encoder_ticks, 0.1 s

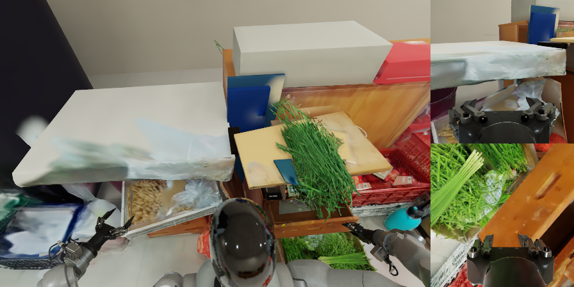R joints -40 -52 -47 112 -34 21 24, 245 -588 491, 56 6 -83, 60 66 45, 50. L joints 125 -54 -122 -120 -67 33 56, 307 446 695, 88 -40 -25, -41 -91 1, 97. Camera -117 50 1527, 69 -2 -72, -6 -100 -3
1595,1455,1508,3319,1661,2282,2323,50,3466,1436,658,679,1291,2427,2687,97

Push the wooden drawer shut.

1537,1503,1620,3288,1730,2291,2265,50,3466,1436,658,679,1291,2427,2687,97
